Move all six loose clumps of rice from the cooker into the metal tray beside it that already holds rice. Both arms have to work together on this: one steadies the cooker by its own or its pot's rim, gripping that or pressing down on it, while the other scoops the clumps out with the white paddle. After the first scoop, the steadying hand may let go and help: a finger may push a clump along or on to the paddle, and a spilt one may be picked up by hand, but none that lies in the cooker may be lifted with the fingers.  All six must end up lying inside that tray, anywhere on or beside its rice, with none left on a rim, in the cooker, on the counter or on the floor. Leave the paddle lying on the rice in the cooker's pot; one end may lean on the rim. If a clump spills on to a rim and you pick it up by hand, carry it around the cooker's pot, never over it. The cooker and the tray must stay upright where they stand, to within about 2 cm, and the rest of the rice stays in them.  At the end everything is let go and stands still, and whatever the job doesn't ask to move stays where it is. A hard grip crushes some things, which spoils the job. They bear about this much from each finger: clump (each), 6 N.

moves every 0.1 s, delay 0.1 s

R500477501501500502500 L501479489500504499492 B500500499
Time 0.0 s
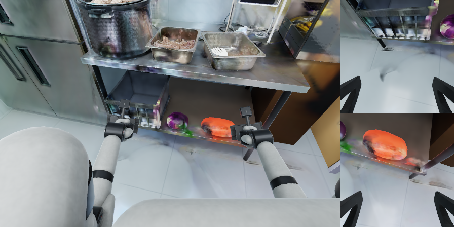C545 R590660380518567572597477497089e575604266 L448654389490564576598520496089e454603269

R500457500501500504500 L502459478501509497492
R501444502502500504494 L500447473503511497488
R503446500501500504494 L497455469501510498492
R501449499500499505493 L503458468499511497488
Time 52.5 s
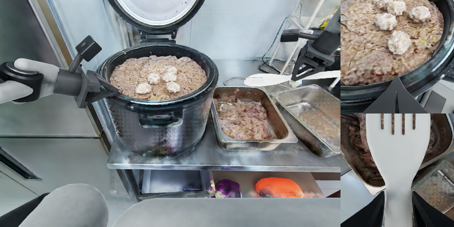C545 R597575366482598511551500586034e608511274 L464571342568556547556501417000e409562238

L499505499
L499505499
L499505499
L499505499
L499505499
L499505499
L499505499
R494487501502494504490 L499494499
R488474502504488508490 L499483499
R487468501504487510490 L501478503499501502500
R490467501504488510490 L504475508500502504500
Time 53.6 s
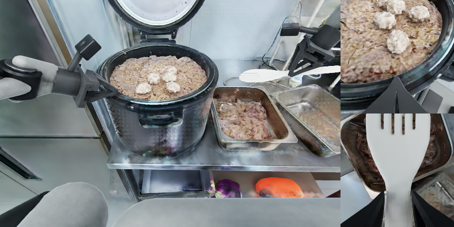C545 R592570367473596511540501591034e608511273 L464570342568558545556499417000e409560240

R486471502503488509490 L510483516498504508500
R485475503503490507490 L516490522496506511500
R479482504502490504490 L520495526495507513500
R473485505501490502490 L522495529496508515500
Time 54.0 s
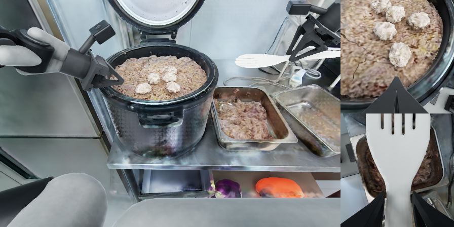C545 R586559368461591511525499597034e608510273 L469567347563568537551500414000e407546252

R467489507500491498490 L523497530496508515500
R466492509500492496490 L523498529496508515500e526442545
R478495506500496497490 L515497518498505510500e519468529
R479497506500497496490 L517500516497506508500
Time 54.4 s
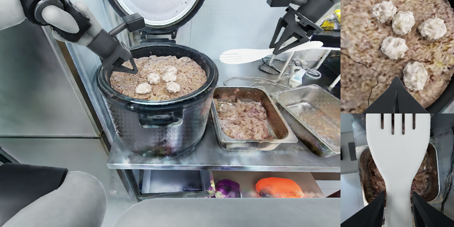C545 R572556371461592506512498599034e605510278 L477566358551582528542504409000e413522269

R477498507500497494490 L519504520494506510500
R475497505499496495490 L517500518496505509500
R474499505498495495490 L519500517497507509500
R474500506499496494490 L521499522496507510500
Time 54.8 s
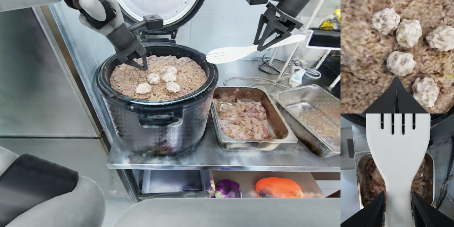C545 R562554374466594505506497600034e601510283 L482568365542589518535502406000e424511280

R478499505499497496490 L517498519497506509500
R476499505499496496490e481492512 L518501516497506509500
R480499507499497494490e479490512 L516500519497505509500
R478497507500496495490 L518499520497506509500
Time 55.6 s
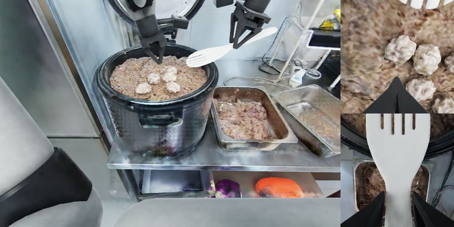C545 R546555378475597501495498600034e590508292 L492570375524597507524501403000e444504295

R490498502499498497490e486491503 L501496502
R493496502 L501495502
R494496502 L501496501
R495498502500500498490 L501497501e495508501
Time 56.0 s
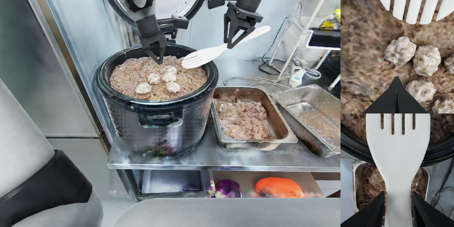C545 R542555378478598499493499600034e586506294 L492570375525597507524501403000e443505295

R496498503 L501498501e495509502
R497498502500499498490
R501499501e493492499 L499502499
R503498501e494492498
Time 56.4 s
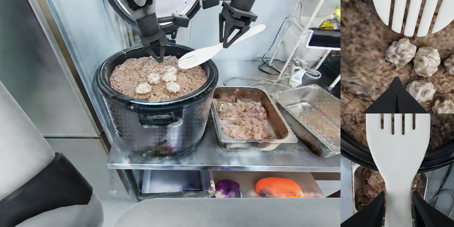C545 R539555379479598499491499600034e584506295 L492569376525597507524501403000e443507295

R502496502
R500497502
R501497502
R501497502 L500498500
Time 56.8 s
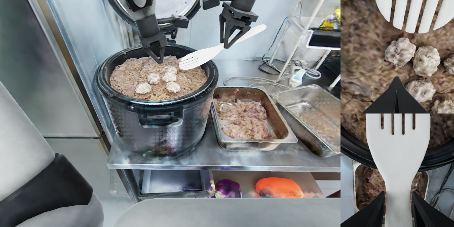C545 R540555379481598498491500600034e582504294 L492569375525597507524500403000e442507295

R501498501
hold
hold
hold
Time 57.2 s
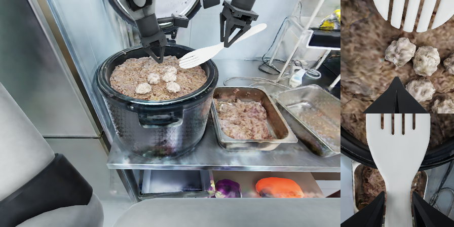C545 R540554379480598499492499600034e582504294 L492569376525597507524501403000e442507295

R500509501
R500518501499501500490
R500522500 L501510500
R499526499 L501521501
R497520498 L500526500
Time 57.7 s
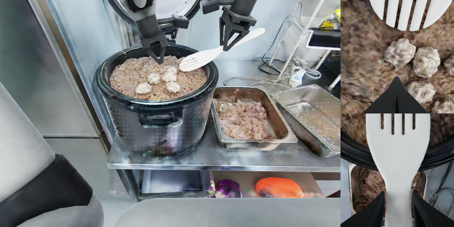C545 R541559380480598500493498600034e583506295 L492571376525596507524501403000e442508296

R496515498499500501490 L501525499e496516505
R493512498499501504490 L507514499501501496500e493515502
R490511498499501505490e500503502 L511506500501501492500
R494509497498500503490e498500501 L510499501503500487500
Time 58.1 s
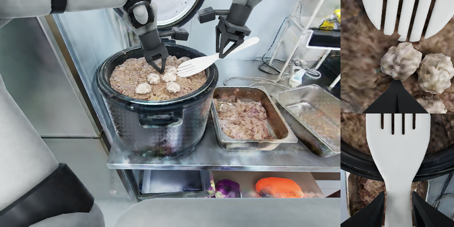C545 R538564380477597500493498600034e583508296 L493578376528596507524500403000e440514297

R499504498 L514497501505501483500
L512496501505500482500
L512498499504500482500e484510491
L513498498504501482500e486507491
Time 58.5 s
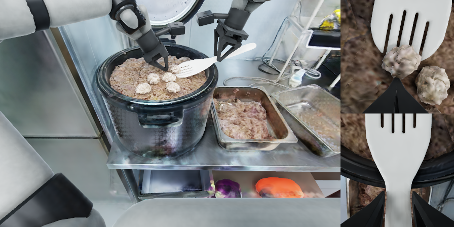C545 R537566380475597499493499600034e583508296 L498577377549586513525501403000e433521294

L511498499504500483500
L513496501504500486500
L514500499502501489500e497500499
L517499499501501494500e505488503
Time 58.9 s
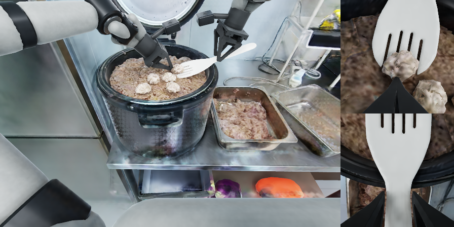C545 R537566380475597499493499600034e583508296 L502575377566573518525500403000e428525292

L518498498
L516498498
L510500497
L497492497
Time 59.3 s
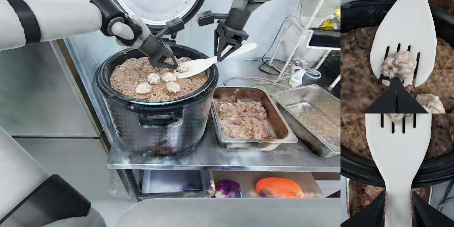C545 R537566380475597499493500600034e583508296 L506574378569571518525500403000e430522292

L488483496
R502499500500500505490 L485481492499496503500e494479487
R504498500499500510490 L484487491498490506500e496476487
R507492502499500512490 L491492485497488508500
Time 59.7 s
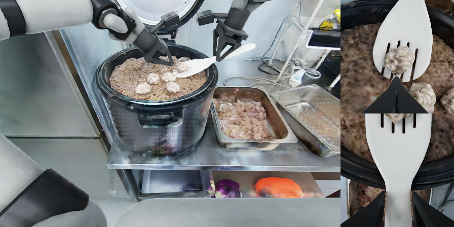C545 R536566379471596498491500600034e583509296 L501570375566573519529499404000e428518289

R511487504499500511490 L493494484496486509500
R507487507500494505490 L493495483496486509500
R504491509501488499490 L493495483496487509500
R500496506501491498490 L496496490498492505500
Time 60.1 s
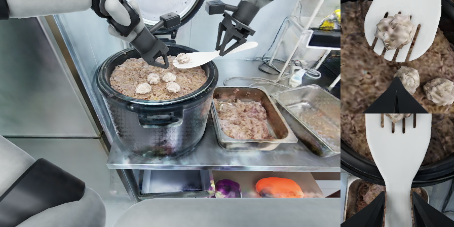C545 R538561381461592495485499599034e585511296 L497570369552582526548497412000e428512286

R496499504500491498490e485498508 L497497492499493505500
R501498506500490497490e482498509 L495499490497491506500
R501496507500491496490 L497498488497492506500
R499494505501494498490 L499497494499496504500
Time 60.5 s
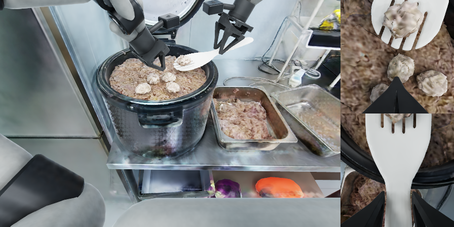C545 R537561383465593489471500596034e580511300 L495569366542586529559497420000e428510285

R500497502 L500500494499497504500e500503502
R505500501 L499501493498495504500e500505502
R506500501 L498501493498494503500
R506500501 L495502494498494504500
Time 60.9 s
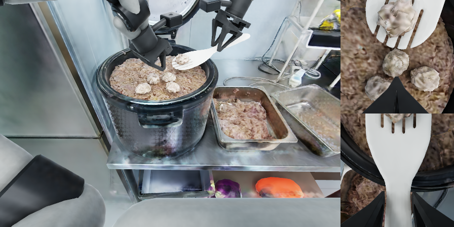C545 R535560383466593488466500594033e577511301 L494568363536588530564499423000e429510285

R505500501e496494498 L497501493498495504500
R503499501e494493498 L498501495499497503500
R501497501 L500501497
R496496501 L500502498e500503502
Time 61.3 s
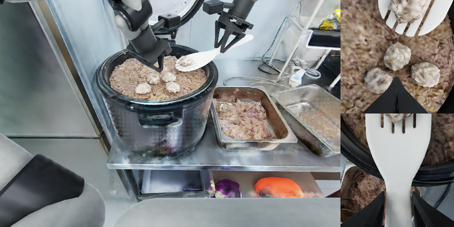C545 R538561384467594488467501595033e577510301 L493568361532590530569500428000e429509285

R498498501 Le500503502
hold
hold
hold
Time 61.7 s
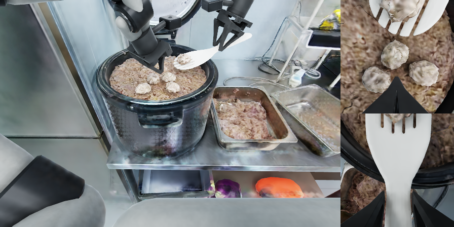C545 R537560384466593488467500594033e576510301 L493568360531590530569500427000e429510285

hold
hold
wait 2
R503504500498500507490 L500499500498507503500
R505508500496500515490 L500499500496514505500
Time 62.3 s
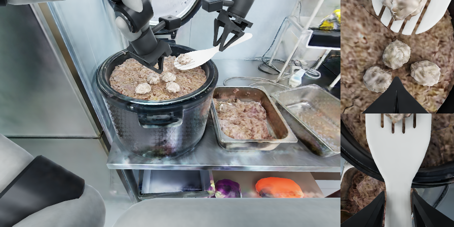C545 R537560384465593488466499594033e577511301 L493569361531591529568500426000e429510285

R512512499494502518490 L500500498496517506500
R521516498492503516490 L501498497497517506500
R529511493494505511490 L501502498497512504500
R534507490497507506490 L501507499498508503500
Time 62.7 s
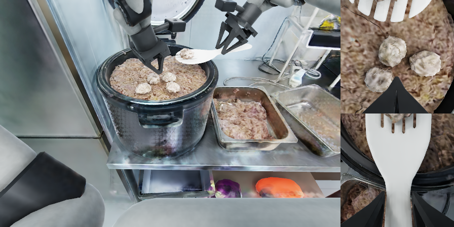C545 R541563384445582484469498595033e581516301 L492569360529594518551501414000e432507287

R529502492499505502490 L500508498498505501500
R529500493500506501490 L501510498
R529500489500507501490 L502514497
R534502488499508500490 L501518496
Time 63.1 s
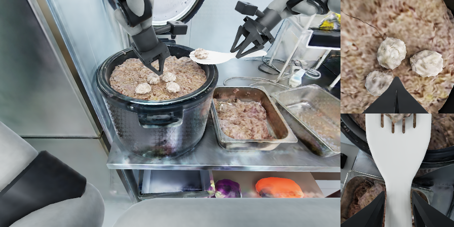C545 R552564381440579487477498597033e590517296 L493571361528595515546500411000e433507287

R540499490499509500490 L499515498
R538498489500509500490 L497511501
R536499489500509500490 L496509502
R536500489499509500490 L495506503
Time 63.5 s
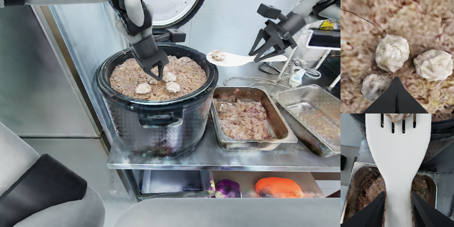C545 R566565376438578494488498599033e598515289 L492576361528595515546500411000e433509288

R537499489499509500490 L492504505
R535500488499508500490 L490504506e497506501
R534504486500510500490 L487503508
R533508484500511500490 L488504508
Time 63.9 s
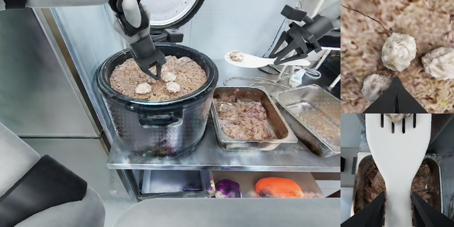C545 R580565372438578501500498600033e603513282 L490576363528595515544501410000e432509289

R527508485499509500490 L489503507
R523511484499510500490 L491498505
R519519480498513499490 L493492503
R515519482498510499490 L494491503
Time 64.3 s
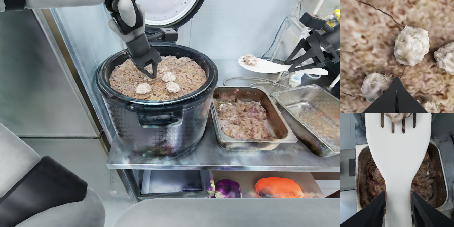C545 R590569366439578510514498599033e607511273 L486576365528595514545499411000e432510289

R512518483499511499490 L498483502
R505520483500512499490 L501476499
R504526478498512499490 L501473499
R506527478498513499490 L500483499
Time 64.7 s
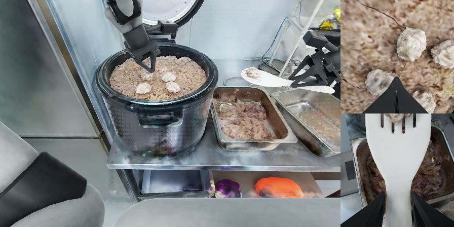C545 R593578359442579519529498596033e610509265 L486570366528595514545499411000e433507288

R504528478499513498490 L499494499
R502528478499512498490
R500528480497512496490
R501529481496512494490
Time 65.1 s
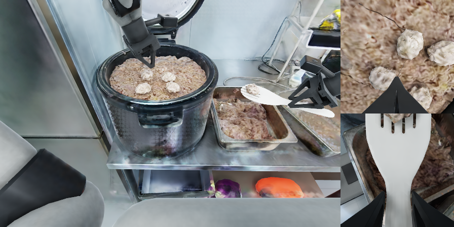C545 R594591351449581528546498589033e611509258 L486567366528595514545500411000e433506287

R499518487497507496490
R498515492494505492490
R498517496492506487490
R490516498490502486490
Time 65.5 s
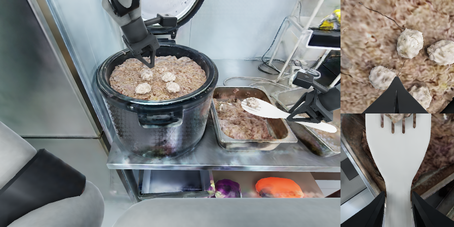C545 R595600346462588528557499582033e611509257 L486567366528595514545500411000e433506287

R487515499489500485490
R490507503490499484490
R489503505489498484490e491504528
R489499506489499484490e488504531
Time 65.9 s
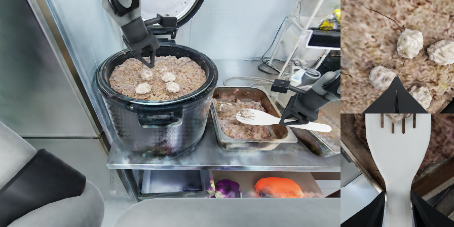C545 R592605346482597514559499581033e608509267 L486567366528595514545500411000e433506287

R486497507488499485490
R485496504487498485490
R488489508488499484490 Le498505501
R490484506489499485490 Le498505501
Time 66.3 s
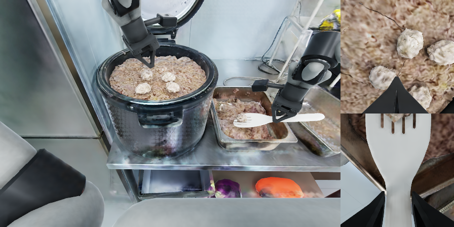C545 R588603348504600498558499581033e601510279 L486567366528595514545500411000e433506287

R493482504490499485490
R502484498493499490490
R510486494496499494490
R516479491500500500490
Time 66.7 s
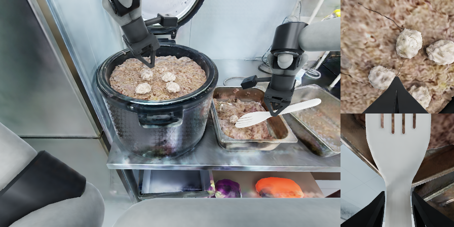C545 R586598349521597486556500583033e592507286 L486567365528595514545500411000e433507287

R516473491503500505490
R515468494507499510490
R512471495508498512490
R507483495505499509490
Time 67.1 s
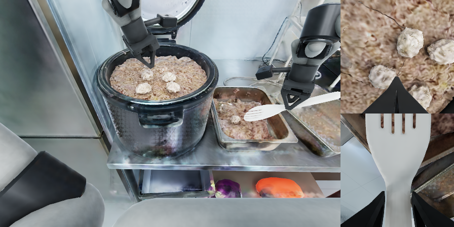C545 R592588347514599493555498584033e596501277 L486567366528595514545500411000e432507287

R504485497505499509490
R499485499505497511490
R503483499505498510490
R504489498503500506490
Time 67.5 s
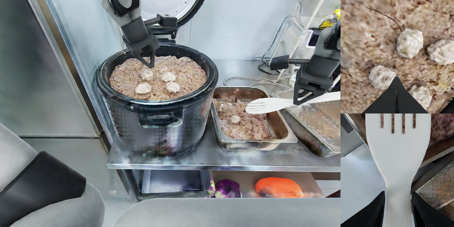C545 R594582347500600501552499585033e601499267 L486567366528595514545500411000e432507287

R501492497502500506490
R499492498502499506490
R500491498503499506490
R501491498503499506490
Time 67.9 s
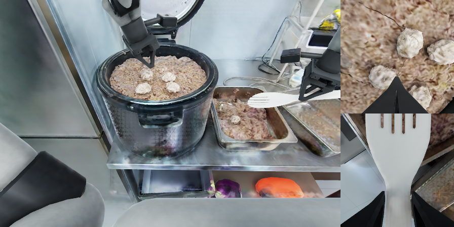C545 R595579347493600506552499585033e603499262 L486567366528595514545500411000e432507287

R500491498502499505490
R500491499502499505490
R499493498502499505490
R500496498
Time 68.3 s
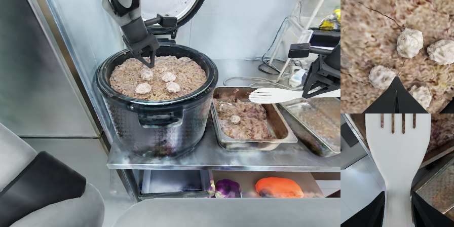C545 R596576347486599510551498586033e604499259 L486567366528595514545500411000e432507287

R499498498
R497499498
R497499498
R497499499
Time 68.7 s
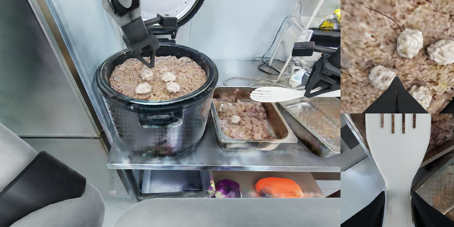C545 R597576347485598511551498586033e605499257 L486567366528595514545500411000e432507287

R498499499
hold
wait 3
R496491511501494503490 L504500498502501496500
R493482523502488506490 L507501497505502492500
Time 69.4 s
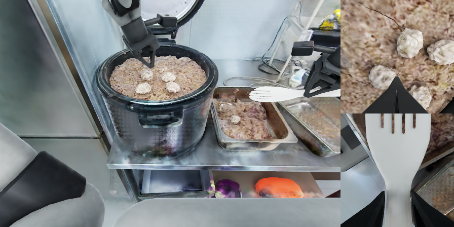C545 R595575347483598510549500587033e605499258 L486567366529595514545500411000e432508287

R498483524503491504490 L506503496504502492500
R496487522501491504490 L507505495503502492500
R494486524501488505490 L509502495505502490500
R496487523502491504490 L508501495504502491500
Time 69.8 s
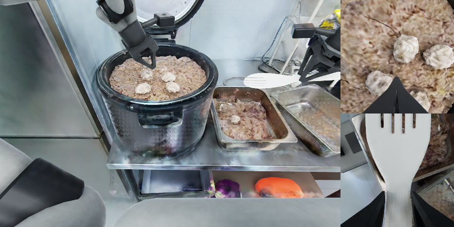C545 R592567356472596510535501594033e604500263 L488567365539590520544501410000e426513284

R494487521501491504490 L506503495503502491500
R492484526502488505490 L510502495505503490500
R494490521501491504490 L508502495504502492500
R489493517500491502490 L504503497501501496500
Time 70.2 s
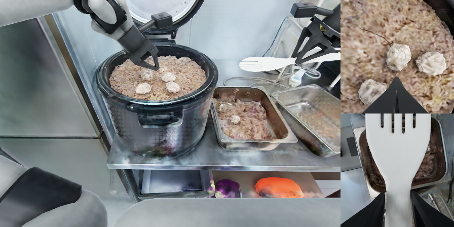C545 R589559366463593509521499598033e602502271 L490568363550583523541500409000e421519281

R484492520501488502490 L503500499
R474490522502487501490 L504499499
R468494518501488499490 L503499499
R465498513500489497490 L503499499e501493499
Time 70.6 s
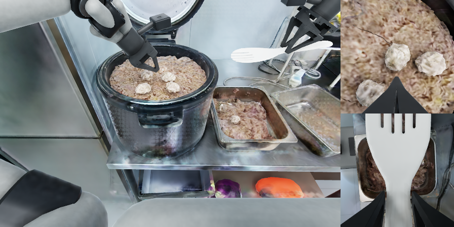C545 R581555373460592504505498600033e599504279 L491568363552582524541500409000e420520280

R465501510500491496490 L503500499e501493499
R477502506500494496490
R476501505500495496490 L501498500
R471499506501494495490
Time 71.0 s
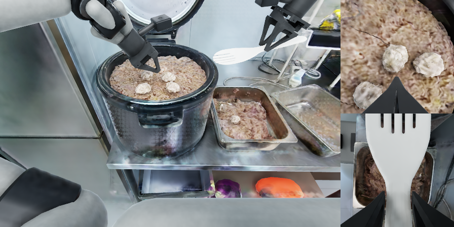C545 R569556376463593499492498600033e594505286 L491569363553582523541500409000e420519280

R475498505501495496490
R472500506501494496490
R470501507501493495490
R475499506500494496490
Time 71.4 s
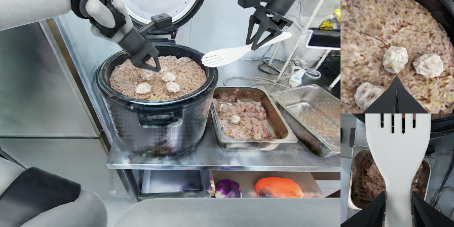C545 R558556378468595497484498599033e589504289 L492568363553582523540500408000e420519280

R473498506500494496490
R476499506501495496490
R477499506501495496490
R485499504501497497490
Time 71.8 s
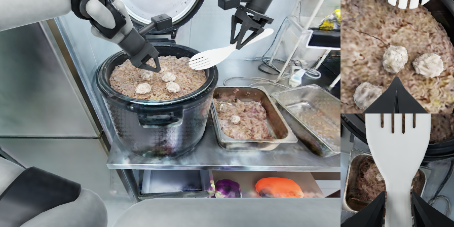C545 R547556380473596494474498597033e584505293 L492568363553582523540500408000e420519280

R489498504501498498490
R491498504501498498490
R489499504e485495504
R488499503501498498490e485494503
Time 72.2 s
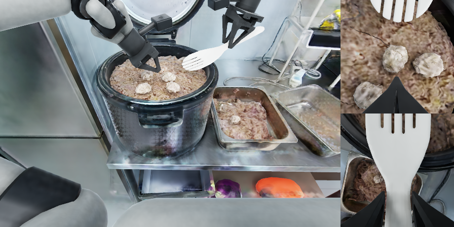C545 R542556381475597494471499596033e580505296 L492568363553582523540500408000e420519280

R490498504501498498490
R491498505
R493498504502499499490
R494499504501498498490
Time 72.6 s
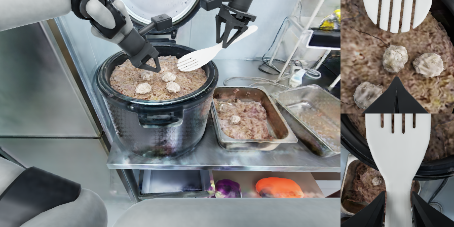C545 R538556381477597493468499595033e576504297 L492568363553582523540500408000e420519280

R495499504
R496499502
hold
R502500501
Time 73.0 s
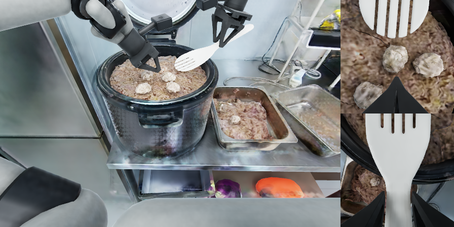C545 R536556382478597493466499594033e574504298 L492568363553582523540500408000e420519280

R502500501
R502500501
R502500501
hold
hold
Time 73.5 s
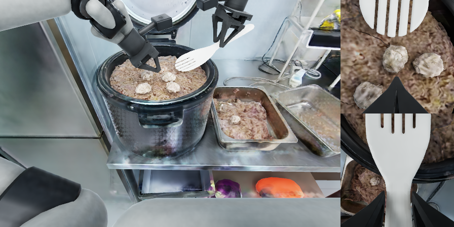C545 R537556382478597493467499594033e574504298 L492568363553582523540500408000e420519280

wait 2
R499507500501500498490
R498515500502500496490
R497518500502500496490 L501510500
R496515500 L502522500
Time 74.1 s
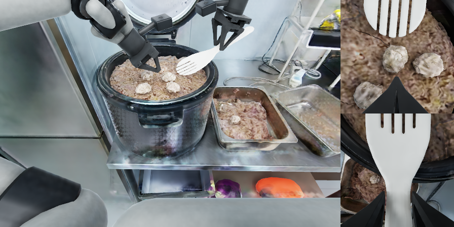C545 R537559382482598494467499594033e574504298 L492568363553582524540501409000e420519280

R496512500 L501528499
R496511499500501501490 L500528498
R494511496499501504490 L504515501500500500500e503497504
R491509495499500506490 L509506503501500499500e505492505
